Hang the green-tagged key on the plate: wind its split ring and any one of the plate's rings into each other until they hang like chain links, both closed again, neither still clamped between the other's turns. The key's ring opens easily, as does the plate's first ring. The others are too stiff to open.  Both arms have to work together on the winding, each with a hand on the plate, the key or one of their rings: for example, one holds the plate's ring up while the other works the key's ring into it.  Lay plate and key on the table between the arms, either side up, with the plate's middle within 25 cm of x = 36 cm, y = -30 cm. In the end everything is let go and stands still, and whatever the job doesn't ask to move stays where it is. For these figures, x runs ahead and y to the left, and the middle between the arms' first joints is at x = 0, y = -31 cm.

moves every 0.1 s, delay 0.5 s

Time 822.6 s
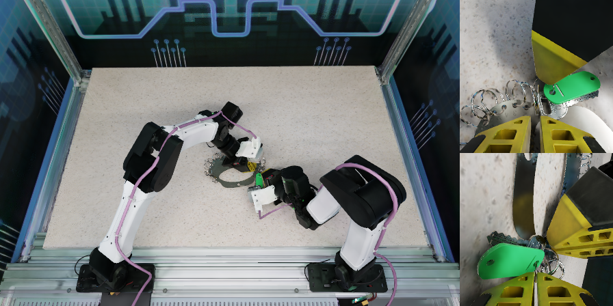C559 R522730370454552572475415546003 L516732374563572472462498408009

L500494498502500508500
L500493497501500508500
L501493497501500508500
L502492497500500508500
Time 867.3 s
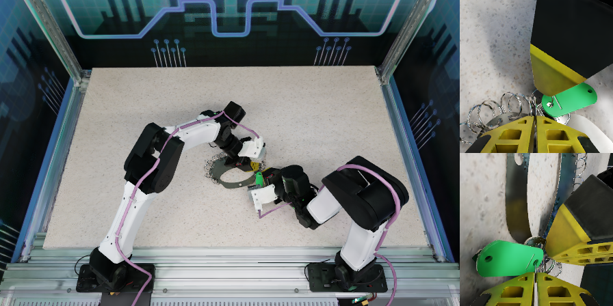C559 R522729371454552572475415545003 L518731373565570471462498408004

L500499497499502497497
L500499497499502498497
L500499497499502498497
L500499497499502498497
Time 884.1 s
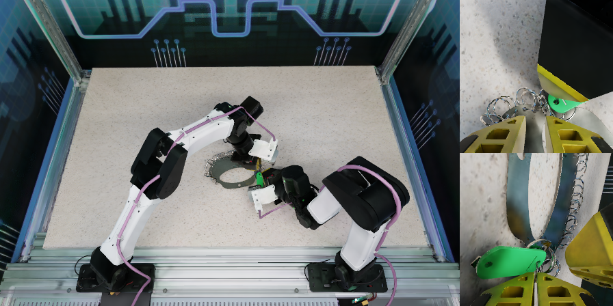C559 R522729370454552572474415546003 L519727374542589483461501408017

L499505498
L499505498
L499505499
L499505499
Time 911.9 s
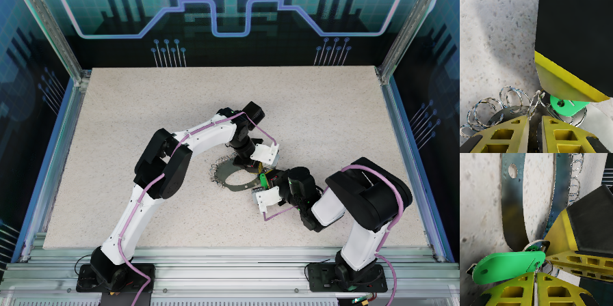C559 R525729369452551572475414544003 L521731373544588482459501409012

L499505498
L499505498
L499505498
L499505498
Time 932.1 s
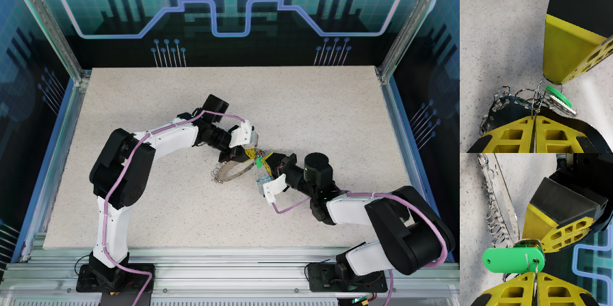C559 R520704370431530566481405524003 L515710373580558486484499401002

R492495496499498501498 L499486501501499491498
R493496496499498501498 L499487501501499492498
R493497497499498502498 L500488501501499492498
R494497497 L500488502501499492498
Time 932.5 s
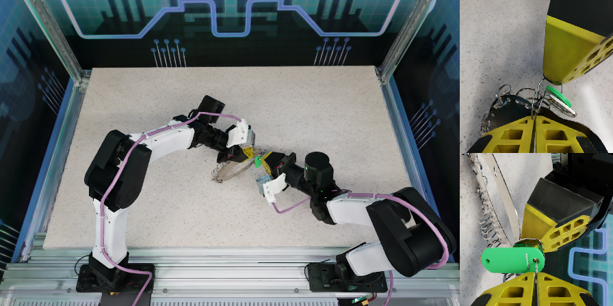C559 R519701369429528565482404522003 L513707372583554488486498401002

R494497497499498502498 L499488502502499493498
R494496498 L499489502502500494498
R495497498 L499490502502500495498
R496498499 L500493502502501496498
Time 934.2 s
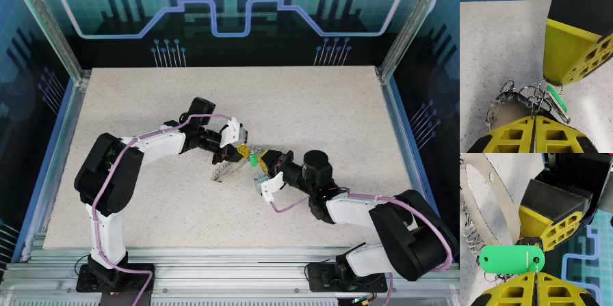C559 R516698369426525563484403520003 L511704371588547489489497401002

R500502499 L501497501
R500502499 L501497501
R499502499 L501497501
R500503499 L501498501
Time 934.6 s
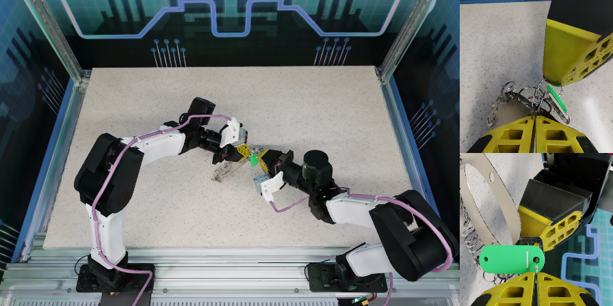C559 R516698369426524563485403520003 L511704371588546490489498401002

R500502499 L501498501
R500503499 L501498501
R500502499 L501498501
R500502499 L501498501
R500502499 L501498501
R500502499 L501498501
R500502499 L501498501
R498500499501499500498 L501496502500500498498
R497497499502498501498 L502493502500499496498
R497496499503498502498 L502492502500499496498
R496497498502498502498 L500493502500499495498
R496499498502497502498 L499496501500499495498
R495499497502497503498 L496503501498498497498
R494500497502496503498 L496503501497498496498
R494499496502496503498 L495502500496498496498
R493499495502495504498 L495501500496498496498
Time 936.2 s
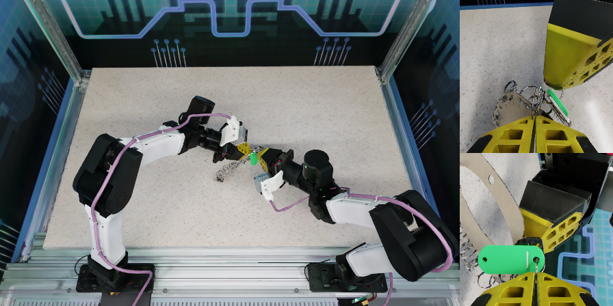C559 R516696369426522564486403517003 L512701372589544491490500401002

R493498495502495504498 L495501499496498495498
R493499495502495504498 L494501499496499495498
R493499494501495504498 L495501499497499495498
R494499495502495504498 L495500499497499495498
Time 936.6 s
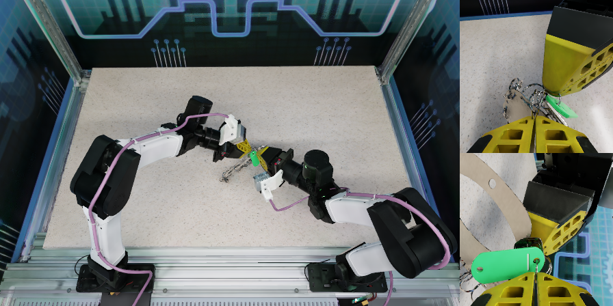C559 R515695370426520564487402515003 L511700372591540493491503400002

R494500495502495504498 L495500499497499495498
R494500495502495504498 L494501499497499495498
R494500494502495504498 L495501499497499494498
R495501494501496504498 L495500499497499494498
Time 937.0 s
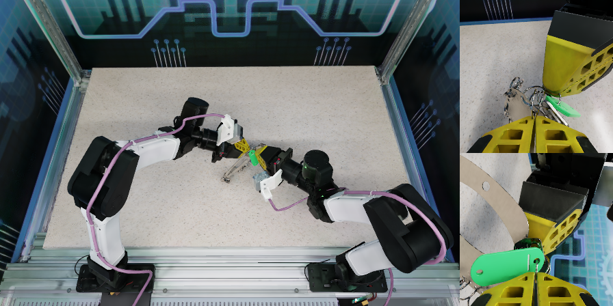C559 R514694370424516563489401513003 L510699373593536495493502400002

R495501494501496504498 L495500499497499495498
R495501494501496503498 L495500499497499495498
R495502494501496503498 L495501499498499495498
R496504494501496503498 L495502499498499496498
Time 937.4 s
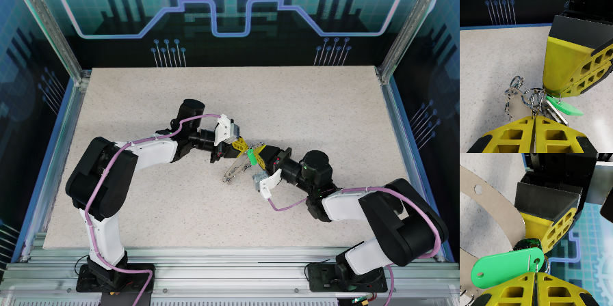C559 R513693370422513562492401510003 L509698373594533496495502400002

R496504495500497503498 L495503500498499496498
R496505495500497502498 L495503499498499497498
R497506495 L495504499498500497498
R498508495 L496506499
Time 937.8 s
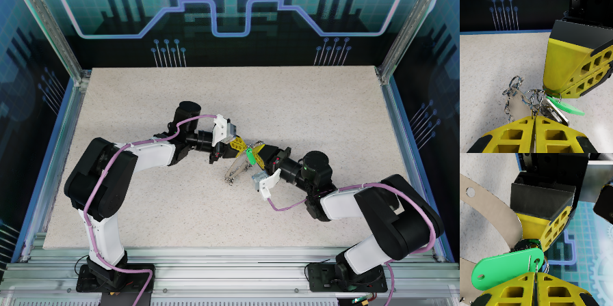C559 R512692370421509561495400508003 L508697373596528498497501400002

R499510495498498499498 L496507498498500499498
R499510495497498499498 L496507498
R499510495497499499498 L497507498
R499510495497499499498 L497507499
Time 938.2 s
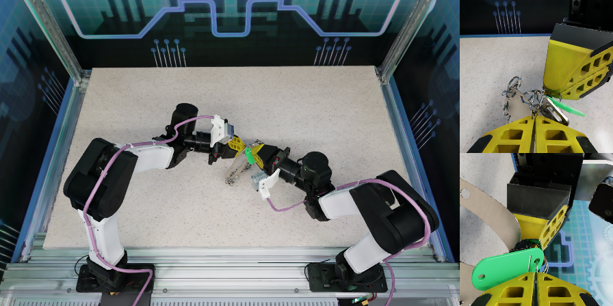C559 R511692370420506560497400506003 L508697373597526499499501400002

R500510495497499499498 L497507499
R500510495497499499498 L497507499
R500510496497499499498 L497507499
R500510496497499499498 L498507499
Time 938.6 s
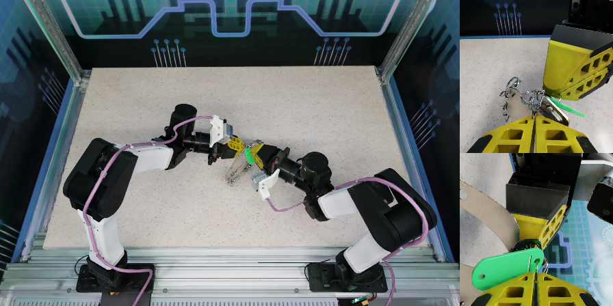C559 R511692370420505559497400505003 L507697373597525500499501400002

R501508497 L498506500
R502507498 L499504502
R502506500 L500503503
R502505500 L500503503
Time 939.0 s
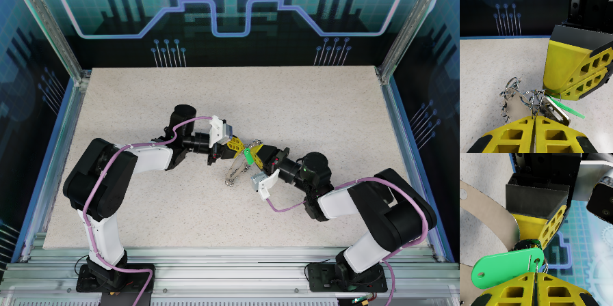C559 R511692370419505559497400505003 L507697372597524499499501400002

R502505500 L500503504
R502505500 L500503504
R501505501 L500502503
R501504501 L500502504
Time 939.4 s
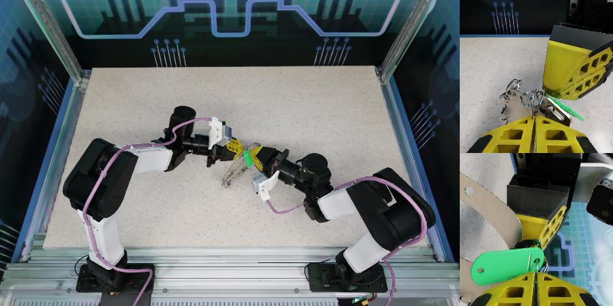C559 R510693369419506558497400506003 L507698371597524498498499400002

R501504501 L500502504
R501503501 L500502503
R501502501 L500501503
L500501503
L500501503
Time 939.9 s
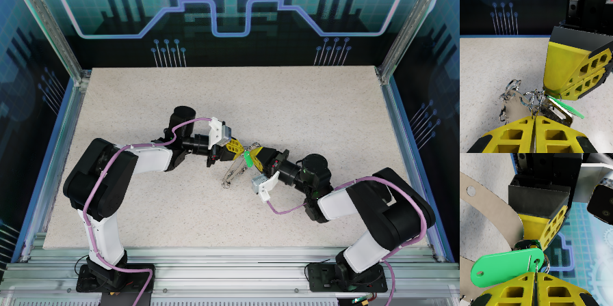C559 R510693369419506558497400506003 L507698371597524498498499400002

L500500503
L500500503
L500500503
L500500502
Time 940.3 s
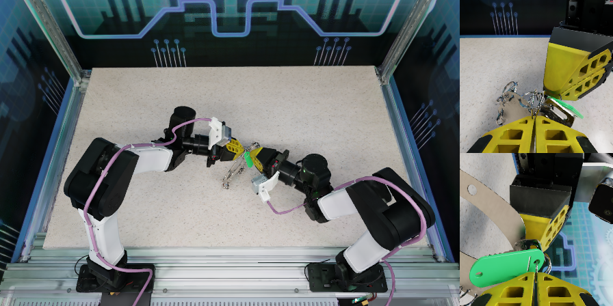C559 R511694369419507558497400507003 L507698371597524498498499400002

L500500502
L500500503
L500500502
L500500502
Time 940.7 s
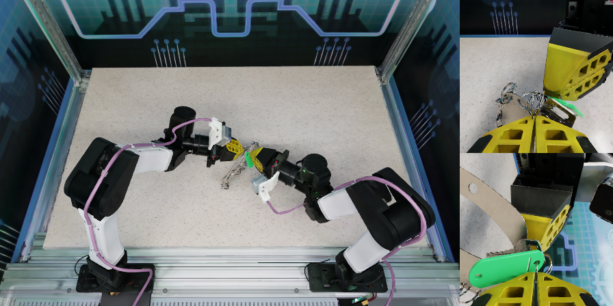C559 R511694369419508558496400508003 L507698371597524498498499400002

R500500500 L500500502
L500500502
R500501501 L500500502
L500500502
R500502501 L500500502
R499502500499500500498
R499503500
R499503500
R499504500
R499504500
R499504500
R499504500
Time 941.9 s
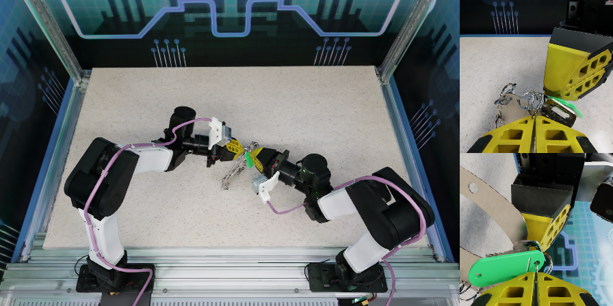C559 R511694369419508558496400508003 L507698371597524498498499400002

R499504500
R499504500
R499503499
R499503499
R499503499
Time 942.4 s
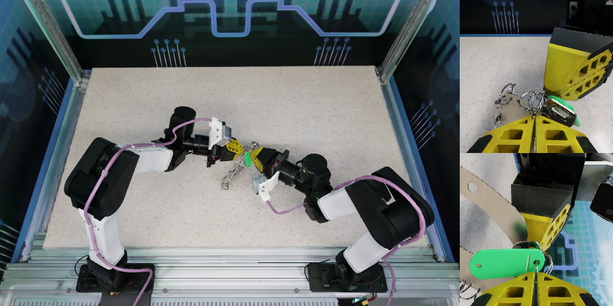C559 R511694369419507558496400508003 L507698372597524498498499400002

R499503499
R499503499
R499503499
R499503499
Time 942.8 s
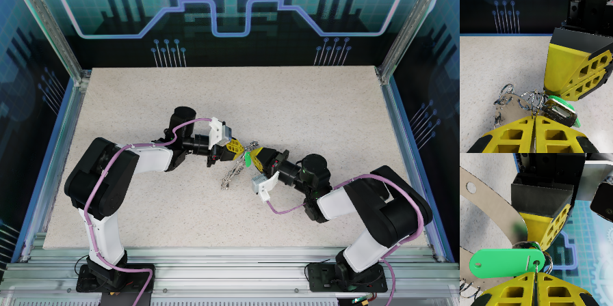C559 R511695369419507558497400508003 L507699372597524499499499400002

R499502499
R499502499
R499502499
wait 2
R499502499
R499502499499500499498
R499503499
R499503499
R499504499
R499504499
R499504498498499499498
R499505498
R499506498
R499505498
R499505498
R499505498
R499505498
R499505498
R499505498
R499505498
R499505498
R499505498
R499504498
R500504498 L500498500
R500503499 L500498500
R500503499 L500498500
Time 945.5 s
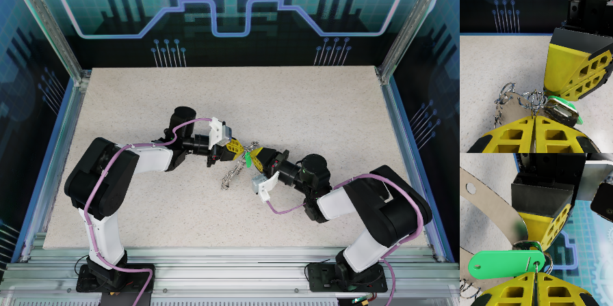C559 R511695369419507558497400508003 L507699372597525499499499400002

R500503499 L501498500
R500503499 L501498500
R500503499 L500498500
R500503499 L500498500
R500503499 L500498500
R500503498 L501498500
R499503498 L500497500
R499504498 L500497500
R499504498 L500496500
R499504498 L501496500
R499504498 L501495500
R500504498 L500495500
R500504498 L500494500
R499504498 L500494500
R499504498 L501493500
R500505498 L501493500502501499498
R500504498 L501492500
R500504498 L501492501
R500504498 L501492501
R500504498 L500492501
R500504498 L501492500
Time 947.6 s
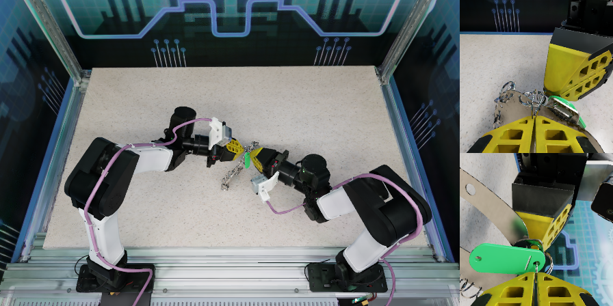C559 R511695369419508558497400508003 L507699372597525499499498400002

R500504498 L501492500
R500504498 L501492500
R500504498 L500493500
R499504498 L501493500
R500504498 L501493500
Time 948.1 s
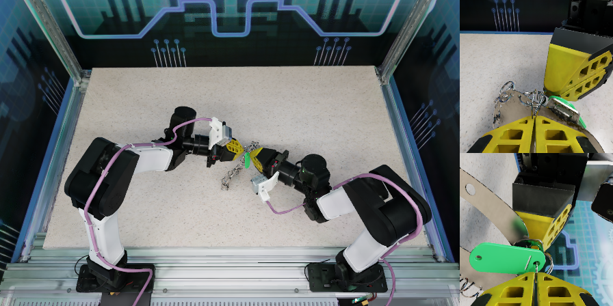C559 R511695369419508558497400508003 L507699372597525498499497400002

R500504498 L501494500
R500504498 L500494500
R499504498 L500495500
R499503497 L500496501
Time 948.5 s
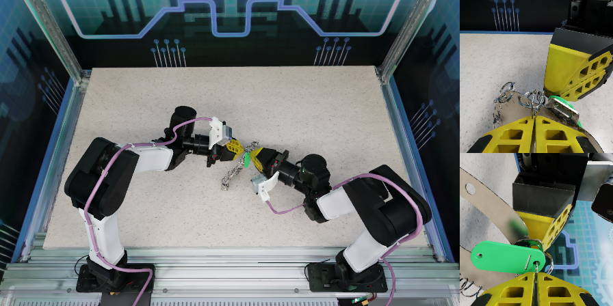C559 R511695370419508558497400508003 L507699372597525498499498400002

R499503498 L500496501
R499503498 L500496501
R499503497 L500496501
R499502497 L500496501
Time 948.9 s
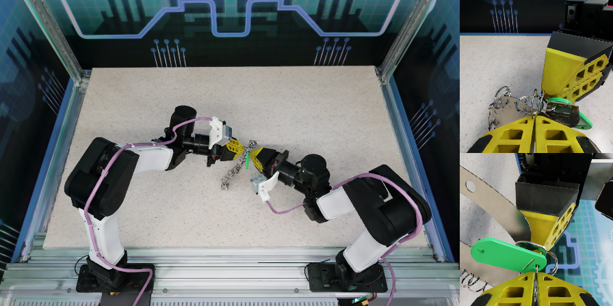C559 R511696370419508559496400509003 L507698372597525497498498400002

R499503497 L500496501
R499503497 L500496501
R499503497 L500496501
R499503497 L500497501
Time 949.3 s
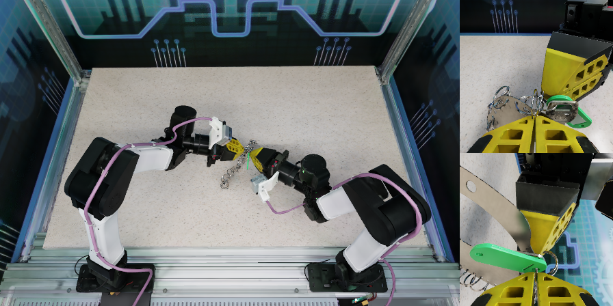C559 R511696370420508559496400509003 L507698372597525497498498400002

R499503497 L500497501
R499503497 L500497500
R499503497 L500497500
R499503497 L500498501
R499504497
R499505497
R499505497
R499505497
R499505497
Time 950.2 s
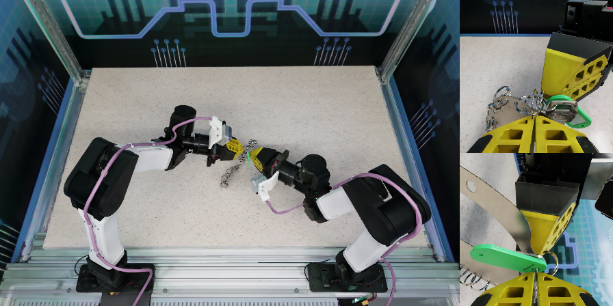C559 R511695370419507559497400508003 L507698372597525498498499400002

R499505497
R499505497
R499505497
R499505497
R499505497498499498498
R499505497498499498498
R499505497498499498498
R499505497498499498498
R499506497498499498498
R499505497498499498498
R499505497498499498498
R499506497498499498498
R499506497498499498498
R499505498498499498498
R500506498498499498498
R500506499498499498498
R500506499498499498498
R499506499498499498498
R499506499498499498498
R499506500498499498498
R499506500497499498498
R499506499497499498498
R499506499497499498498
R499506499498499498498
R499506499498499498498
R499506499497499498498
R499506499498499498498
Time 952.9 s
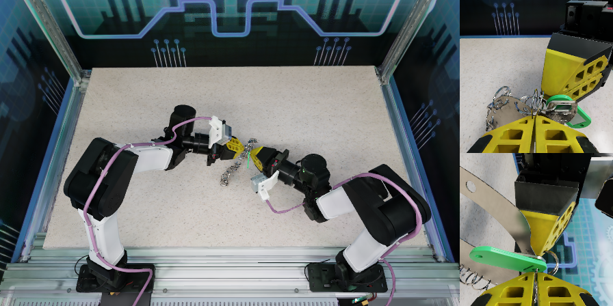C559 R511695370420507559497400507003 L507697372597524498498500400002

R499506499498499498498
R499506498498499498498
R499506499498499498498
R499506499498499498498
R500506499498499498498
R499506499498499498498
R500506499498499498498
R500506500
R500505501
R500505502
R500504501
R501504501498499499498
R501503501
R501502501
R501502501499499499498
R501501501
hold
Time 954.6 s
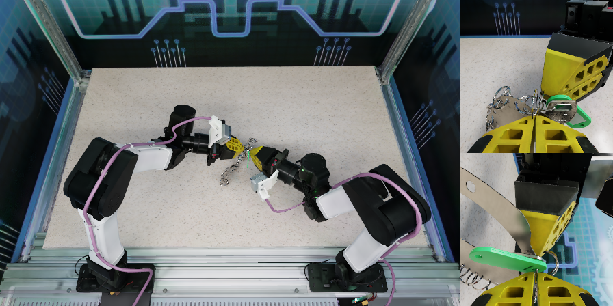C559 R511695371420507559497400508003 L507697372597524499499500400002

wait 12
R501501501
R501501502
R502501503
R502501503499500499498
R502501503
R503501504
R503501505
R503501505
R503501505
R503501505
R503501505
R503501505
R503501505
R503501505
R503501505
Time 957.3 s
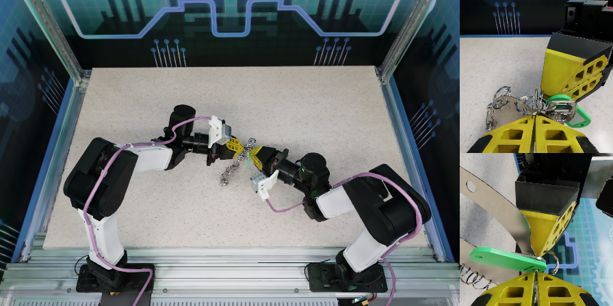C559 R511695371419507559497400508003 L507698372597524499499500400002

R503501505
R503501505
R503501505
R503501505
R503501505
R503501505
R503500505500501500498
R503500505
R503499505
R503498505
R503497505
R503497505
R503496505
R503496505501501500498
R503495505
R503495505
R503495505
R503495505
R503495505
R503495505
R503495505
R503495505
R503495505
R503495505
R503495505
R503495505
R503495505
R503495505
R503495505
R504495505
R504495506
R505495506501502500498
R506495507
R505495507
R505495506
R505495506
R505495506
R505495506
R505495506
R505495507
R505495506
R505495506
R505495507
R506495507
R505495506
R505495506
R505495506
R505495506
R505494506
R506493507502502500498
R506492507502502501498
R505492507502502501498
R505491507503502501498
R505490507503502501498
R505489507503502501498
R505488507503502501498
R505488507503502501498
R505487507504502501498
R504486507504502501498
R504485507504502502498
R504484507505502502498
R503483507505502502498
R503483507505502502498
R503482507505501502498
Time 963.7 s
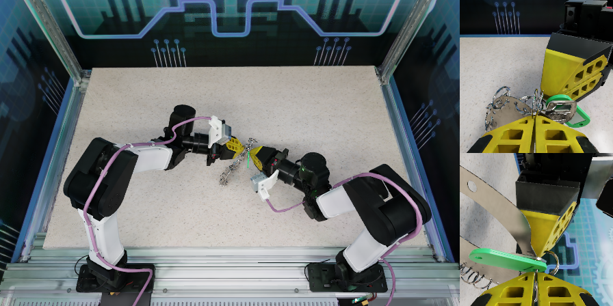C559 R511695371419508559497400508003 L507698372597524499499499400002

R503482507505501502498
R503482507505502502498
R503482507506501502498
R503482507506502502498
R503482507506501502498
R503482507506501502498
R503482507506501502498
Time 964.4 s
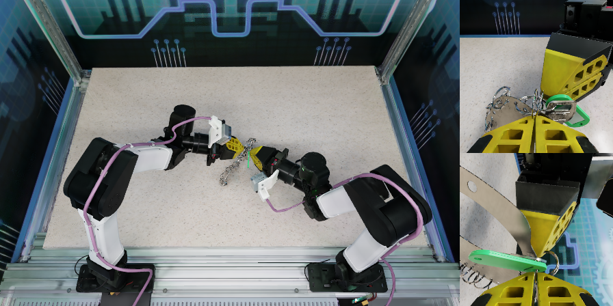C559 R511695371419508559496400509003 L507698372597524499499500400002

R503482507506502502498
R503482507506501502498
R503482507506501502498
R503482507506502502498
R503482507506502502498
R503482507506501502498
R502484507505501502498
R501485507505501502498
R500486507505501502498
R499487508504501502498
R499489508504501501498
R498490508504500501498
R497491508503500501498
R497493508503500501498
R498493507 L501500498
R498494507 L502500497
R498495507 L502500497
R498495507 L502500497
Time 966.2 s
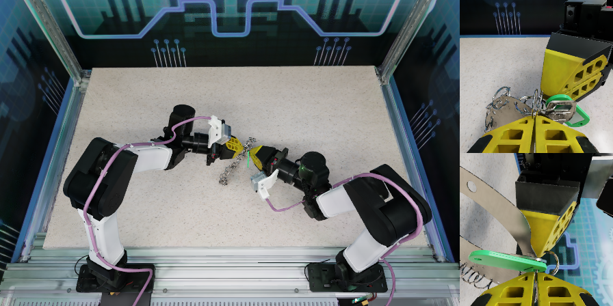C559 R510695371419508558496400509003 L506697373597524499499500400002

R498496507501501500498 L502500496
R498497506 L503500496
R498497506 L503500496
R498497506 L503500496
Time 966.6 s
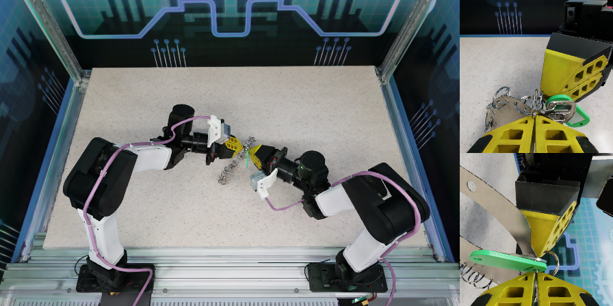C559 R510695372419508558497400508003 L506698373597524500500500400002

R498497507 L503500496
R499497507 L503500496
R499497507 L503500496
R499497507 L503500496
R498497506 L503500496
R498497506 L503500496
R499497507 L503500496
R499497507 L503500496
R499497507 L502500496
R498497506 L502500496
R499497507 L503500496
R500497506 L503500496
R502497506 L502500496
R502497504 L502500496
R503497503 L502500496
R504497503 L502500496
R505497502 L502500496
R506496502501502500498 L502500496
R507496502 L502500496
R507495502 L502500496
R508494502 L502500497
R508494503502503500498 L501500497
R508493503502503500498 L501500498
R508493504502503501498
R508493504502503501498
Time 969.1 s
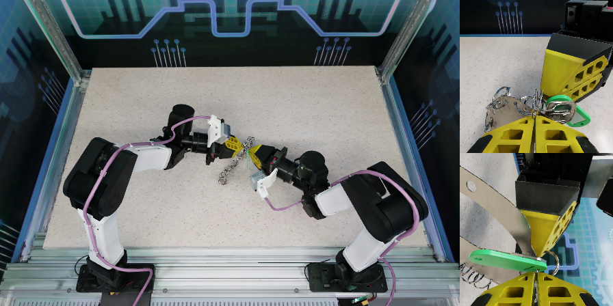C559 R510695372419507558497400508003 L506698373597525500500500400002

R507493504502503501498
R507493504502503501498
R507493504502503501498
R507493504502503501498
